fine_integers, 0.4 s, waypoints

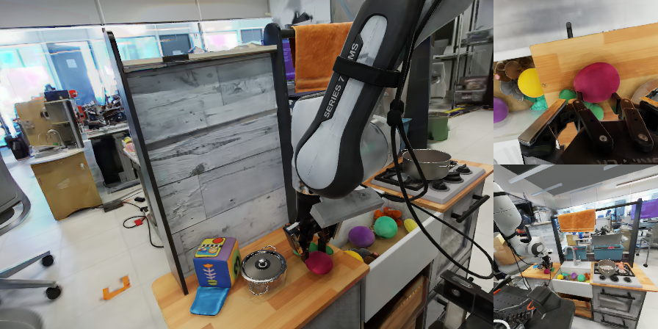R 617 122 137, 5 4 -100, 7 100 4, 44. Camera 245 434 538, 85 -41 -33, -48 -86 -14
61741,12203,13707,1164,30891,647,4382

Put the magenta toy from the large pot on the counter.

61617,12368,13768,1059,30868,714,450
